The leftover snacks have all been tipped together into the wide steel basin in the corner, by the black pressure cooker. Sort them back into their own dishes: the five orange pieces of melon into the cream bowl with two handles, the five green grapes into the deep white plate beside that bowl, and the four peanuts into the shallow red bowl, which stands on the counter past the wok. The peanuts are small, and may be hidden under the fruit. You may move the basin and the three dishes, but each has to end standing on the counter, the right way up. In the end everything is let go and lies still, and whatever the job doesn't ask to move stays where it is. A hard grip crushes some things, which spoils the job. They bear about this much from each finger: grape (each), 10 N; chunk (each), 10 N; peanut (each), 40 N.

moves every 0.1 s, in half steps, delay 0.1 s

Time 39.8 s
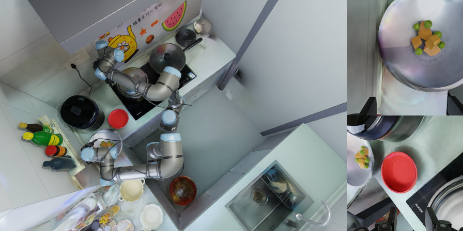C574 R380816399494588453511547588040 L358843269483598499578515560087

L438640645484536499500
L464630634485530499500
L483604608488524500500
L494566571492516502500
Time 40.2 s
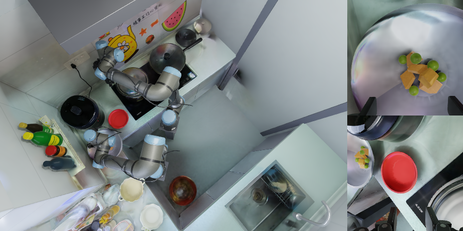C574 R380816399494588453511547588040 L350866294482598493589520541087

L500528531496508501500
L501510506
hold
hold
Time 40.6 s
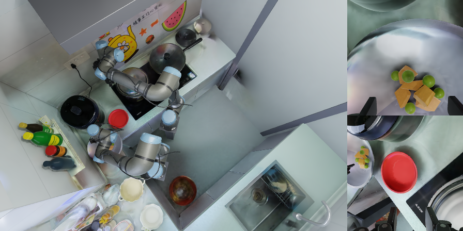C574 R380816399494588453511547588040 L350870298481598492590521538087

hold
L500502500500500500460
L500500500500500500460
L500500500500500500460
L500500500500500500462
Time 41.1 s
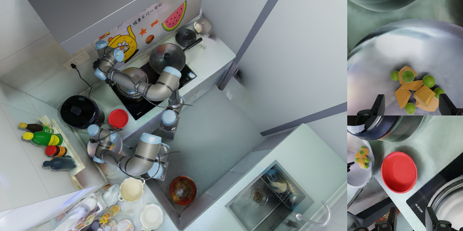C574 R380816399494588453511547588040 L350870298481598492590521538053

L500500500500500500478
L500500500500500500484
hold
L500498500
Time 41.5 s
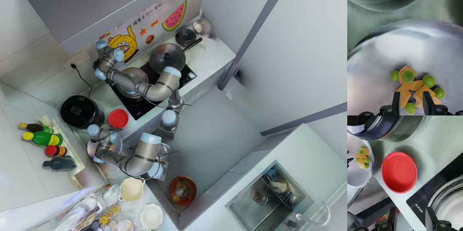C574 R380816399494588453511547588040 L350870298481598492590521538031

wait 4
L490524500
L475578499
L468630494
L478622492
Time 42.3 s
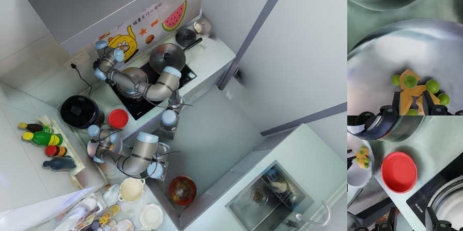C574 R380816399494588453511547588040 L346881298481598492590521538031

L491566496
L498518498
hold
hold
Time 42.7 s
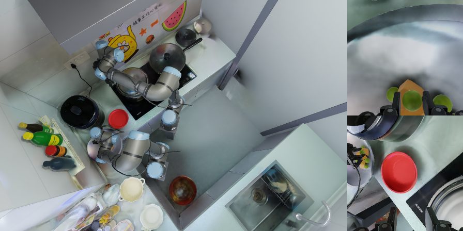C574 R380816399494588453511547588040 L345890297481598492590521538031

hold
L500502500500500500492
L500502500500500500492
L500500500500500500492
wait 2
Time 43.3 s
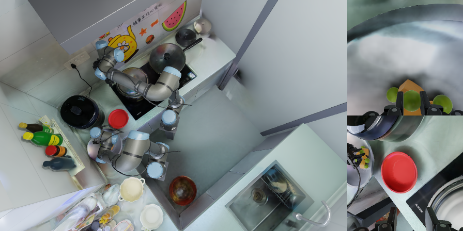C574 R380816399494588453511547588040 L345890297481598492590521538023

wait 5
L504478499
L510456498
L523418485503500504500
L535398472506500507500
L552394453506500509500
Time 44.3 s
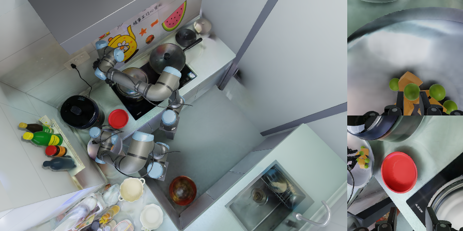C574 R380816399494588453511547588040 L348877295479598493590522538023

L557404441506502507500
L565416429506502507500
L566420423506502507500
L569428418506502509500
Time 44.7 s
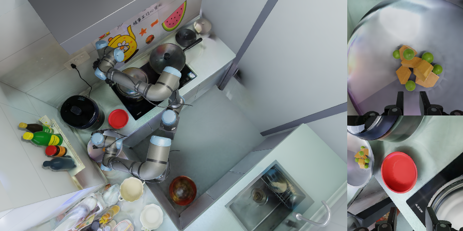C574 R380816399494588453511547588040 L360861282475597497589525538023

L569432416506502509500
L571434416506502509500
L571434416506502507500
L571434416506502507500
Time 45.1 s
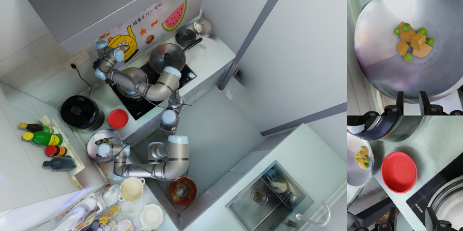C574 R380816399494588453511547588040 L373848267469595501588528538023

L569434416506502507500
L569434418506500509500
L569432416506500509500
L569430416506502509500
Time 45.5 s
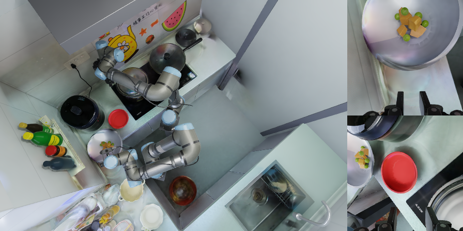C574 R380816399494588453511547588040 L386836251465594505587531539023

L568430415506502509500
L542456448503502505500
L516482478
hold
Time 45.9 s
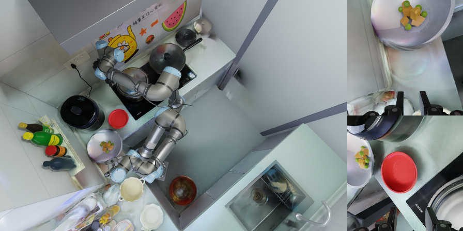C574 R380816399494588453511547588040 L394827241462592508586533538023

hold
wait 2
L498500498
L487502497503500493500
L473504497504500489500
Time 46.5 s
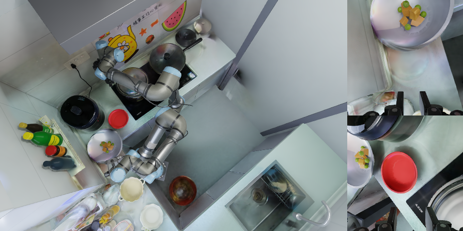C574 R380816399494588453511547588040 L394827241462592508587532538023

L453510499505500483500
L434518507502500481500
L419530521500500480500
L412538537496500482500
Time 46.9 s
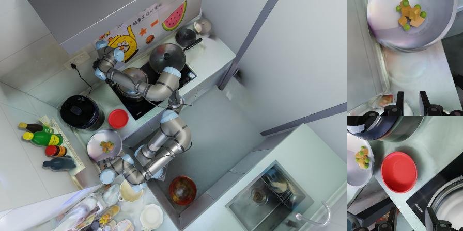C574 R380816399494588453511547588040 L383830242474596510590521539023

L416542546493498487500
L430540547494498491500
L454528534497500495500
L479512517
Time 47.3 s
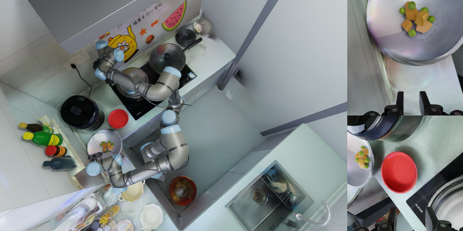C574 R380816399494588453511547588040 L370838250481598507591515539023

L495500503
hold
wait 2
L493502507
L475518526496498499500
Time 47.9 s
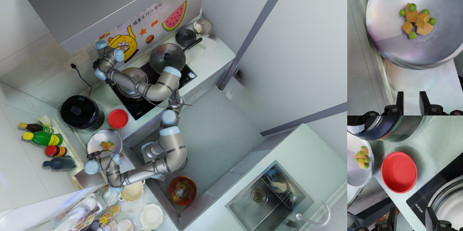C574 R380816399494588453511547587040 L369838250481598507591515539023

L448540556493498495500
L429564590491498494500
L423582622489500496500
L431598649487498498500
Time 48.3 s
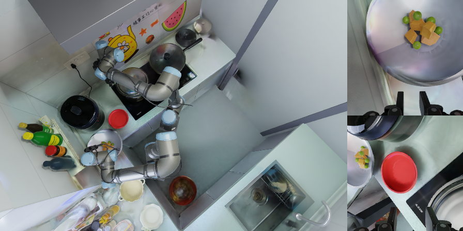C574 R380816399494588453511547588040 L357848265484599501591515539023

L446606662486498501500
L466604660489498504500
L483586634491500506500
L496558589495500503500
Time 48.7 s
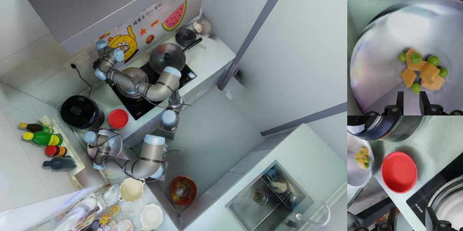C574 R380816399494588453511547588040 L350867293482598493590520538023

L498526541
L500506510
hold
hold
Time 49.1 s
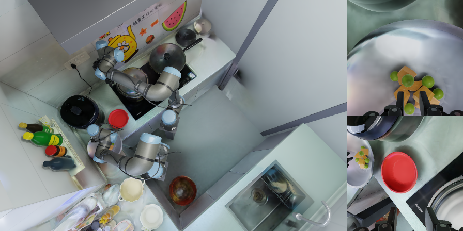C574 R380816399494588453511547588040 L350870298481598492590520538023

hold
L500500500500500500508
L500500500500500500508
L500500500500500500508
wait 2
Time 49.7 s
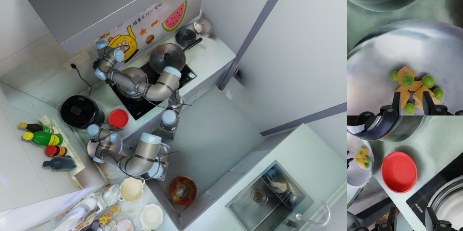C574 R380816399494588453511547587040 L350870298481598492590520538031

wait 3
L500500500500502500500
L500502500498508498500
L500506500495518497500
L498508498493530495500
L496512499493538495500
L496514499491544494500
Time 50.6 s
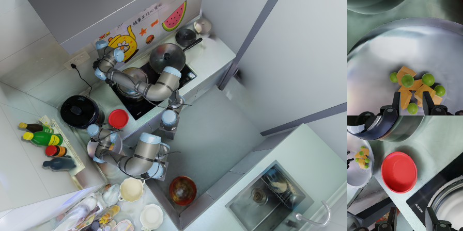C574 R380816399494588453511547588040 L350871298482598491596519522031

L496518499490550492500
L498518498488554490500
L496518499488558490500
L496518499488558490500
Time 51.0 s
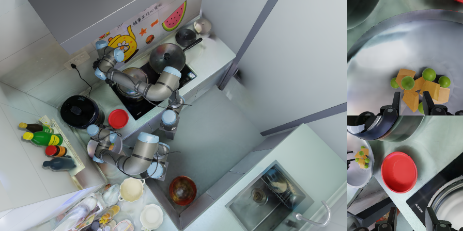C574 R380816399494588453511547587040 L349874298485598490598514488031

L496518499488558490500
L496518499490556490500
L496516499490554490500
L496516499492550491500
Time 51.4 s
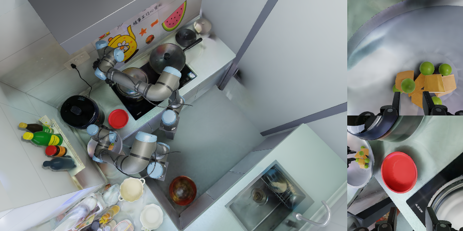C574 R380816399494588453511547588040 L349877297487598488588506452031

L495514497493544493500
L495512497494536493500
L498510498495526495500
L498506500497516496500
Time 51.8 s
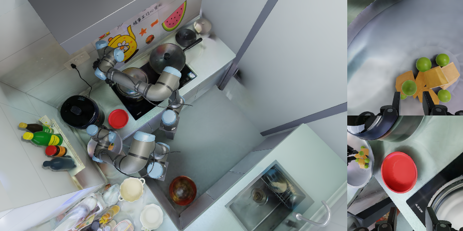C574 R380816399494588453511547588040 L348879297489599487574500432031

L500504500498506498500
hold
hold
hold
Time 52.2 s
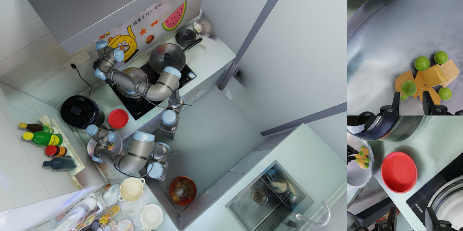C574 R380816399494588453511547588040 L348880297489598487572499430031

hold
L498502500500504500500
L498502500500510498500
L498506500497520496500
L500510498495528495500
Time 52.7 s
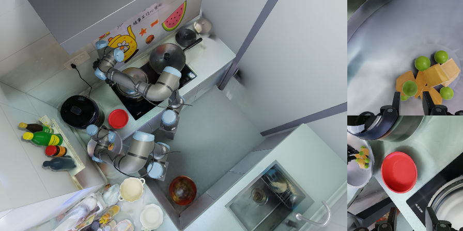C574 R380816399494588453511547588040 L348880297489599487568498426031

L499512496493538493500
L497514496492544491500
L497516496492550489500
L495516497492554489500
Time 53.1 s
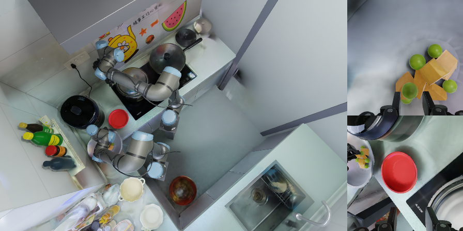C574 R380816399494588453511547588040 L347883297490598485545491411031

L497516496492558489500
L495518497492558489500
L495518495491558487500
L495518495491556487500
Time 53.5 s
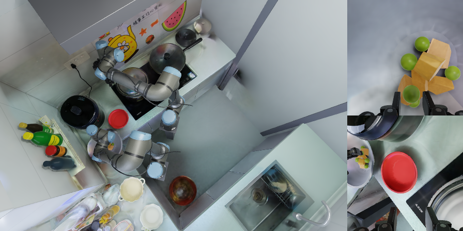C574 R380816399494588453511547587040 L347886296491598483509484402031

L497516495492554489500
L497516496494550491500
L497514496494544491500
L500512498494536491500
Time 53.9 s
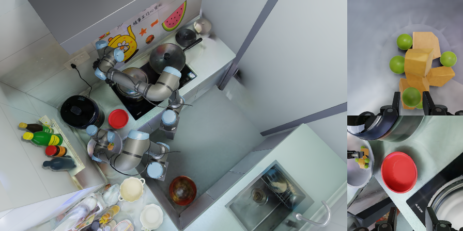C574 R380816399494588453511547588040 L346889295492598482475480405031

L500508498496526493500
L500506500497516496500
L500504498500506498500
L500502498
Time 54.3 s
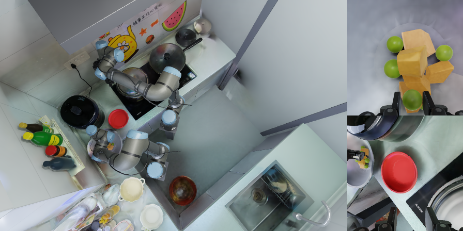C574 R380816399494588453511547588040 L346890295493598480463479409031

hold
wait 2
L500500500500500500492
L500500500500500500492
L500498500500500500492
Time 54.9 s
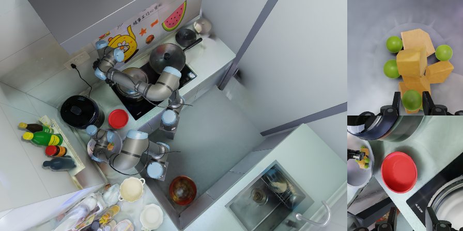C574 R380816399494588453511547588040 L346890295493598481463479409023

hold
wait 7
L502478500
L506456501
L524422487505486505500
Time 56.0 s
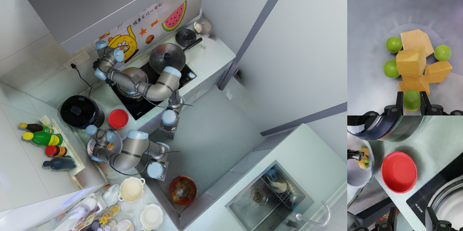C574 R380816399494588453511547588040 L346886295493598481463479409023

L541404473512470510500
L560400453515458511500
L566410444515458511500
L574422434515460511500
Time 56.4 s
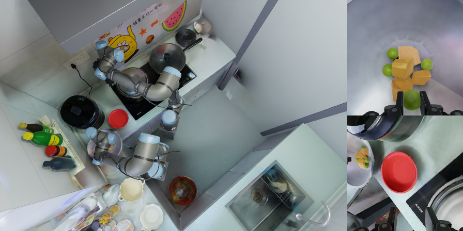C574 R380816399494588453511547588040 L355869288490599486485485402023

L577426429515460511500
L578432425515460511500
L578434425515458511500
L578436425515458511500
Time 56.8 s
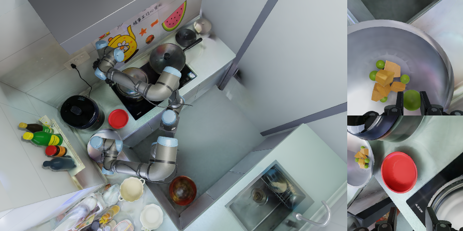C574 R380816399494588453511547588040 L370855274485599493512494401023

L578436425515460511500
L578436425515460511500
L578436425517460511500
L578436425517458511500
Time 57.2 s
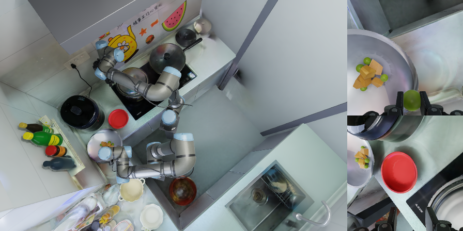C574 R380816399494588453511547588040 L384843260479598497537506407023

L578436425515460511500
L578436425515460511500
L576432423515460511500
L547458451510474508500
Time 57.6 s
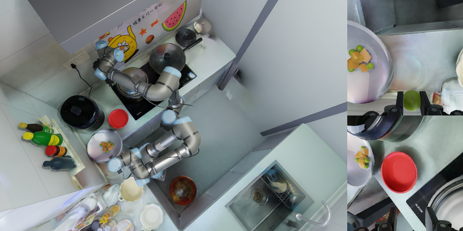C574 R380816399494588453511547588040 L399831246472596501559518421023

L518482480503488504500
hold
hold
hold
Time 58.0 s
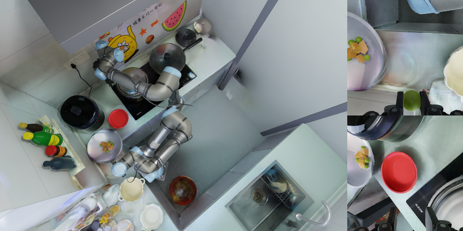C574 R380816399494588453511547588040 L401828244471596501563520425023

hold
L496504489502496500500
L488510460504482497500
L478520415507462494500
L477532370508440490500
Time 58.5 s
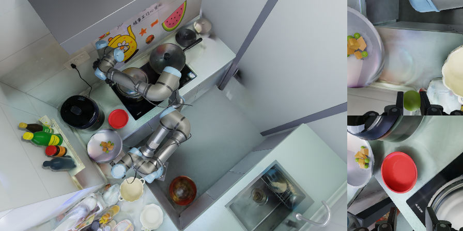C574 R380816399494588453511547588040 L399830237472596500570520432023

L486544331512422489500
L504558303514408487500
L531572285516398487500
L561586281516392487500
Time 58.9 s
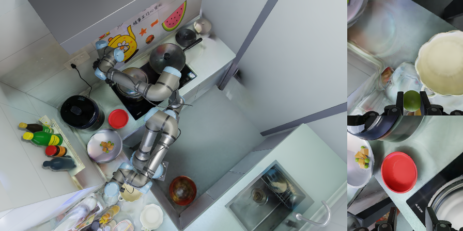C574 R380816399494588453511547588040 L399839202482598494597517482023

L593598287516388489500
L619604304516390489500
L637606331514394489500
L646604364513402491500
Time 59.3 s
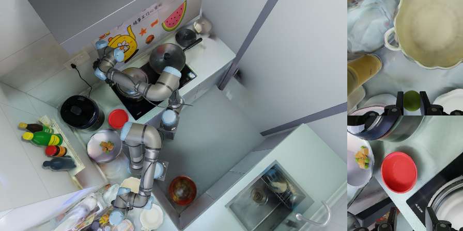C574 R380816399494588453511547588040 L419858165493600495586508551023

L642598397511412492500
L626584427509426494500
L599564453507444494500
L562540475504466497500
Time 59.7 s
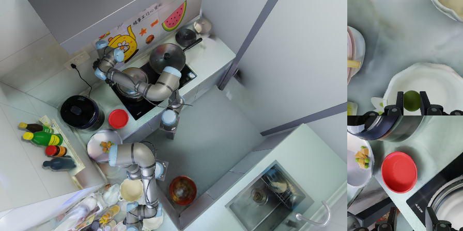C574 R380816399494588453511547588040 L443874149499600499551501586023

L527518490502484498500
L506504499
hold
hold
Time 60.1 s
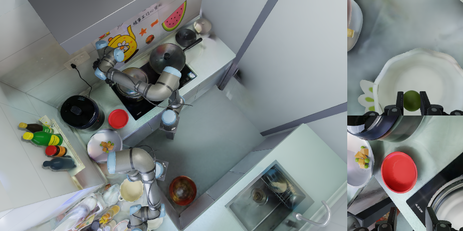C574 R380816399494588453511547588040 L446876148500600500545500589023

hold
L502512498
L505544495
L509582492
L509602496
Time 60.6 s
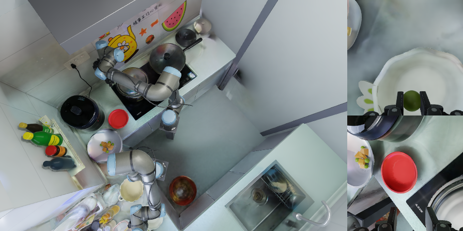C574 R380816399494588453511547588040 L447883147500600500545500589023

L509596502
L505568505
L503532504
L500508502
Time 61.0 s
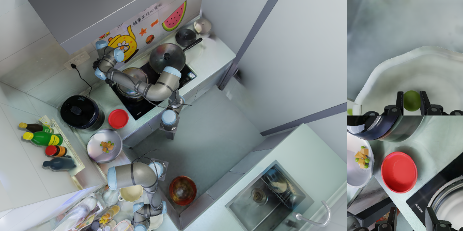C574 R380816399494588453511547588040 L448896148500600500545500589023

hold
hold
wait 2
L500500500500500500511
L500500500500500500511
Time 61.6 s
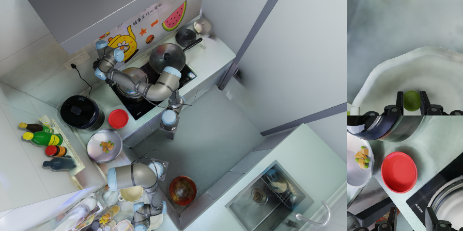C574 R380816399494588453511547588040 L448896148500600500545500589023

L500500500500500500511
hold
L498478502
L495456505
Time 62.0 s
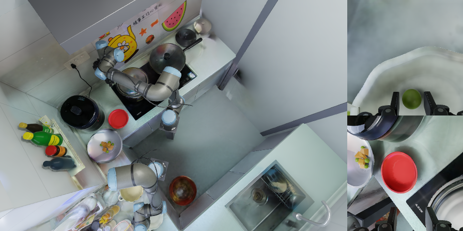C574 R380816399494588453511547588040 L448896148500600500545500589034

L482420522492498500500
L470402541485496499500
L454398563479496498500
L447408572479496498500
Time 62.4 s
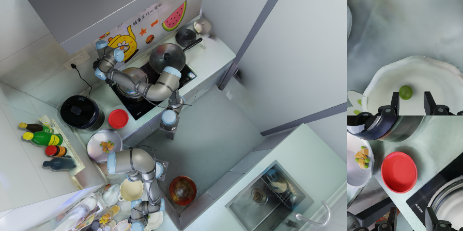C574 R380816399494588453511547587040 L443879155501600493543506590034

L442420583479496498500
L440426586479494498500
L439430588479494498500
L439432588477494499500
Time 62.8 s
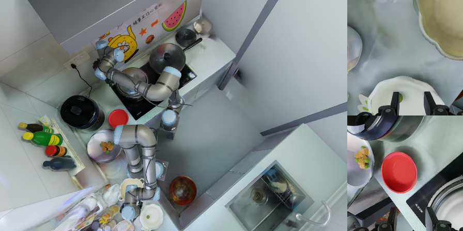C574 R380816399494588453511547587040 L432865170502598479541518590034

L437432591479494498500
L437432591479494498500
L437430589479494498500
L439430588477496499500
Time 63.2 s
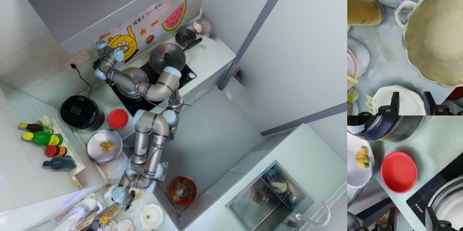C574 R380816399494588453511547587040 L421853187505594466538530588034

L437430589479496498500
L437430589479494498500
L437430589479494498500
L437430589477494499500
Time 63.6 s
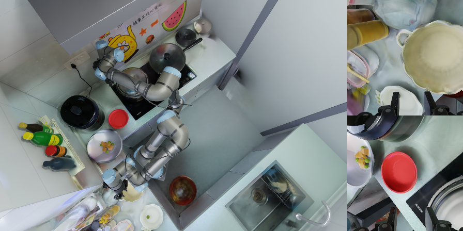C574 R380816399494588453511547587040 L409840204507588454535541584034

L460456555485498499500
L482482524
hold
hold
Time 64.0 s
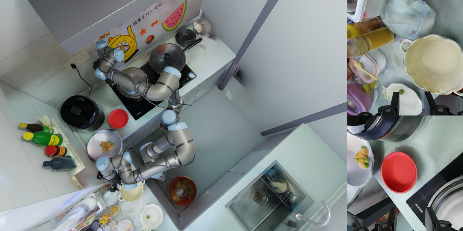C574 R380816399494588453511547587040 L404834211508585448535546582034

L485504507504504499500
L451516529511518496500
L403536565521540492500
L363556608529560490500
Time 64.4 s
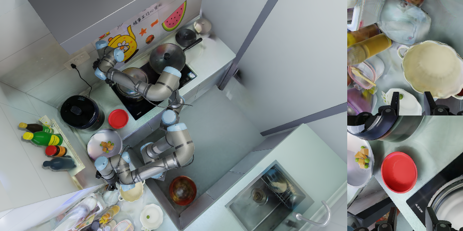C574 R380816399494588453511547587040 L396837216505588453544540580034

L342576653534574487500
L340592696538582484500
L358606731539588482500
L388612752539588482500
